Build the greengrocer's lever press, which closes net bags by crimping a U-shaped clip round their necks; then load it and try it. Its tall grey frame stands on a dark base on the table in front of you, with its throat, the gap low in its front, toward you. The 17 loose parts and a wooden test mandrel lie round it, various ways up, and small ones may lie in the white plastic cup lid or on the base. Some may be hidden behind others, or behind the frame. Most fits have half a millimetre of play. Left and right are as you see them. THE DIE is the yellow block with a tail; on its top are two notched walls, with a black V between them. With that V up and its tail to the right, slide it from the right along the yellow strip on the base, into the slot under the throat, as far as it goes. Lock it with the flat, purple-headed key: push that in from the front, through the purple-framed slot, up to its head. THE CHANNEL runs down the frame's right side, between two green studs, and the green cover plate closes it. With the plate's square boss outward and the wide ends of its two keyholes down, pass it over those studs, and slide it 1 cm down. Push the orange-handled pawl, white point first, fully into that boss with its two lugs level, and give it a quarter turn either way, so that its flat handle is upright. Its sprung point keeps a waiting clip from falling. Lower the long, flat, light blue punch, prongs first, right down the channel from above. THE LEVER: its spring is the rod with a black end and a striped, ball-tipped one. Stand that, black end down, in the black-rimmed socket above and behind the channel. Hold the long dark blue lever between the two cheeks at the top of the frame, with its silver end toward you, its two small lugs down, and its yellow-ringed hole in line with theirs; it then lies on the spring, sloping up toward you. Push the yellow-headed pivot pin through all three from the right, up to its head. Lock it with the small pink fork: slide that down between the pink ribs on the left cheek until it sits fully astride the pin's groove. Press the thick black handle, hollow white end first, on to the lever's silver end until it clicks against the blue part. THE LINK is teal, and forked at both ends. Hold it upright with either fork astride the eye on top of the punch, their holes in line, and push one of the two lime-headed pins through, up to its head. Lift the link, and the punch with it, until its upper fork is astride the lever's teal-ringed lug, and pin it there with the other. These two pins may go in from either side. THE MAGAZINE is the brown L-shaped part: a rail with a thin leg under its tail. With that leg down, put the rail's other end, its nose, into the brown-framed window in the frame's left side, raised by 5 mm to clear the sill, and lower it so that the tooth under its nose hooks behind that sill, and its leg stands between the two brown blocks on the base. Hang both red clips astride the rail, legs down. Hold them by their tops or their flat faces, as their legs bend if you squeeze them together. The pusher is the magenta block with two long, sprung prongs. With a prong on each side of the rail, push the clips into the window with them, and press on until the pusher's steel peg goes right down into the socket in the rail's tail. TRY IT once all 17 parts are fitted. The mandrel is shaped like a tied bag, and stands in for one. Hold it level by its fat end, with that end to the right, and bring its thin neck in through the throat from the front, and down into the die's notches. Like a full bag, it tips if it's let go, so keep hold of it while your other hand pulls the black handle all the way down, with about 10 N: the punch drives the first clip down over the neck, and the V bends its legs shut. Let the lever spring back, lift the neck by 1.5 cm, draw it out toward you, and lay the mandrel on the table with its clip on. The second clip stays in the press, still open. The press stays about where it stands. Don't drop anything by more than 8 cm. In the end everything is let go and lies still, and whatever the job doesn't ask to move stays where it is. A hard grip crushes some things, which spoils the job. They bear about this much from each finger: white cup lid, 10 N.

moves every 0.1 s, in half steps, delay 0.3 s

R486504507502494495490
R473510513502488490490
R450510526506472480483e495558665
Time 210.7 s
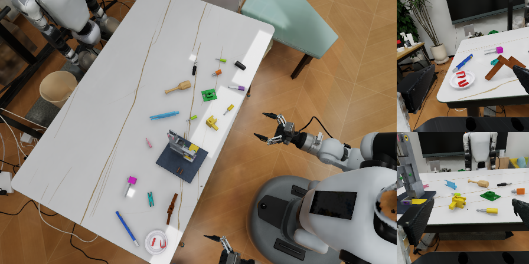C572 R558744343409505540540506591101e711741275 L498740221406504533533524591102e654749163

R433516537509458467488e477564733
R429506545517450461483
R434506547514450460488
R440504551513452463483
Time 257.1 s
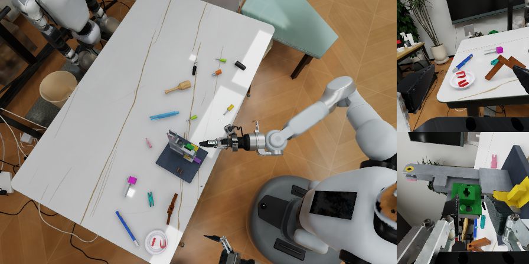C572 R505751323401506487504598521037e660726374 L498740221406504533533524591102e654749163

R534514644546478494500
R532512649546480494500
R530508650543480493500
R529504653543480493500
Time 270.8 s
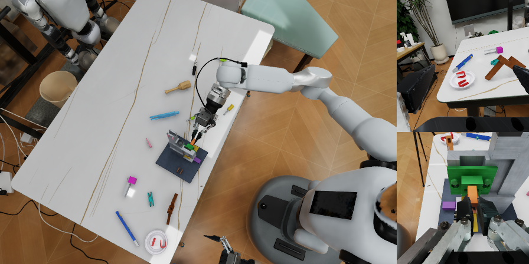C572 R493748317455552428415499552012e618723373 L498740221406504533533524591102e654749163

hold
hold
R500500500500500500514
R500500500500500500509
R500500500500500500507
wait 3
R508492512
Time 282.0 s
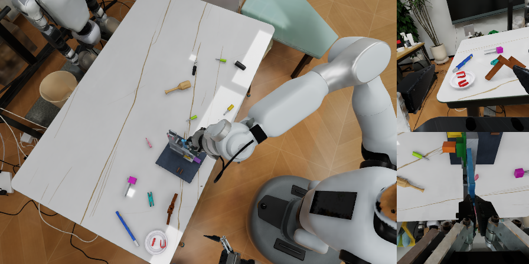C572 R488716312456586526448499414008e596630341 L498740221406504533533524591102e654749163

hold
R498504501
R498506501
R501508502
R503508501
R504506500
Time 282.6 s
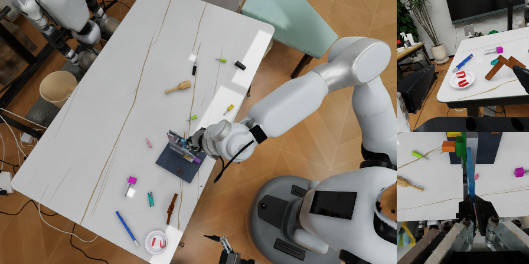C572 R488716312455585526448499414008e596630341 L498740221406504533533524591102e654749163

R504504498
R501502497
R499502498
R497506499
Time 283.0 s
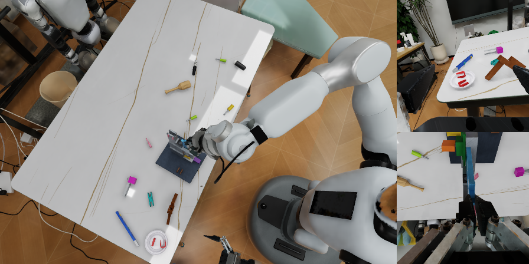C572 R488716311455585526449499414008e596630341 L498740221406504533533524591102e654749163

R498510501
R499508503
R502506504
R504506503
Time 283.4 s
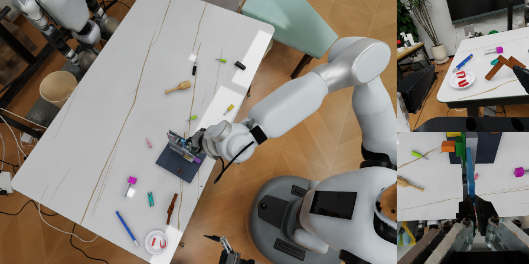C572 R488716311455585526449499414008e596630341 L498740221406504533533524591102e654749163

R504504503
R503502501
hold
R502502499
R500502500
hold
R501506502
R499508503
R502506504
R504506503
R503504501
R503504501
R502502499
hold
R500502500
R499502503
R499504503
R502504504
R502504504
R504504503
R503504501
R501504502
hold
R500504500
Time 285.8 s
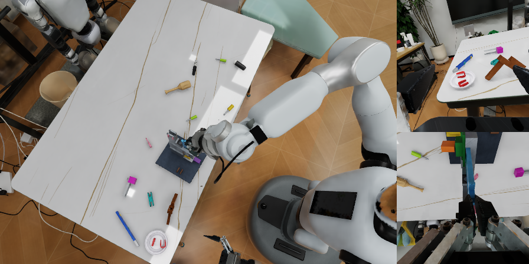C572 R488716311455585526449499414008e596630341 L498740221406504533533524591102e654749163

R500506500
R500506500
R500500500
hold
hold
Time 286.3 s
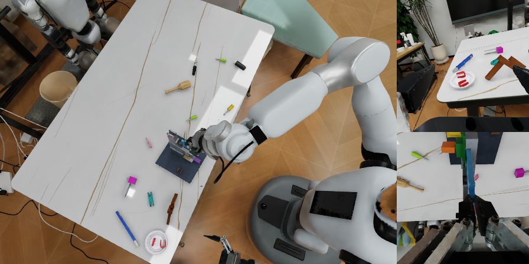C572 R488717311455585526448499414008e596630341 L498740221406504533533524591102e654749163

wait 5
R500506500
R500512500
R500516500
R500500500
R500500500
R500502500500500500508
hold
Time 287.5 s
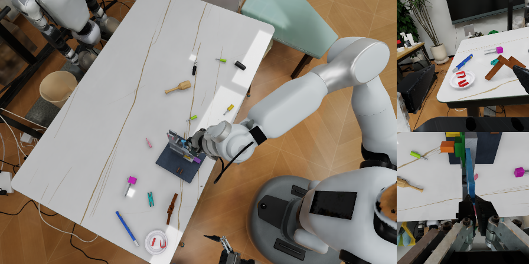C572 R487717311455585526448498414008e596630342 L498740221406504533533524591102e654749163

hold
hold
hold
R500500500
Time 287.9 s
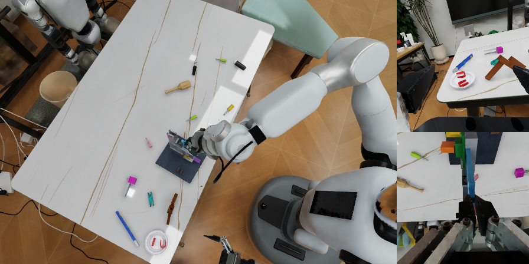C572 R488717311455585526449499414008e596630342 L498740221406504533533524591102e654749163

R501500502
R503500501
R502502499
R499502498
R499504498
R497506499
R496508500
R496506500
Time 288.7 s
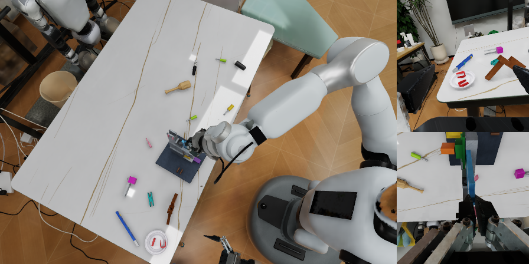C572 R488718311455585526448499414008e596631342 L498740221406504533533524591102e654749163

R498504501e495512509
Re496510511
R503502501
R504502498
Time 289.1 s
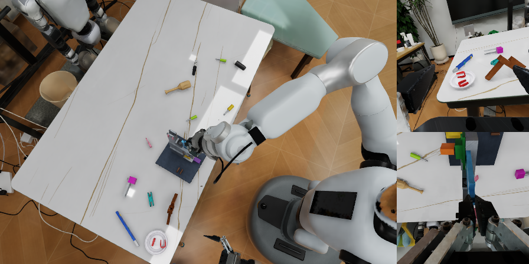C572 R487719312455585526449499414008e595631342 L498740221406504533533524591102e654749163

R504502498
R501502497
R499506498
R497508499
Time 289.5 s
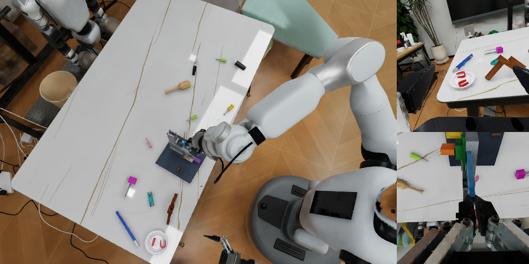C572 R488719311455585526448499414008e595632343 L498740221406504533533524591102e654749163

R497508499
R499508498
R500506500
R500506500
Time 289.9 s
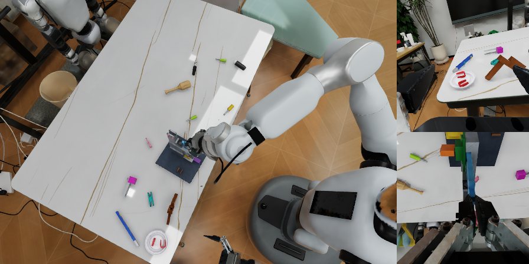C572 R487721312455585526448499414008e595633343 L498740221406504533533524591102e654749163

R502504499
R502502499
R503502496
hold
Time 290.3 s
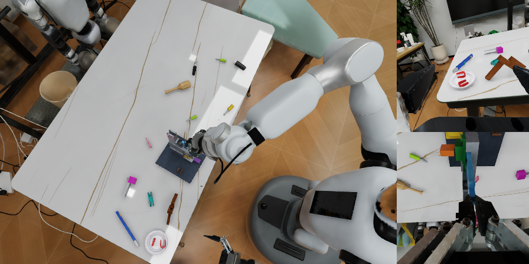C572 R487721312455585526448499414008e595633343 L498740221406504533533524591102e654749163

R500502496
R499502498
R499504498
R499504498
R500504500
R502504499
R502504499
R502504499
R501504497
hold
hold
hold
hold
R500500500
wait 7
R500504500
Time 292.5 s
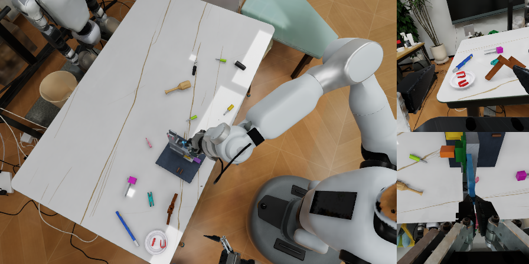C572 R488722312455585526448499414008e595633343 L498740221406504533533524591102e654749163

R500510500
R500512500
R500516500
R500500500
R500500500
R498496501
R498496501
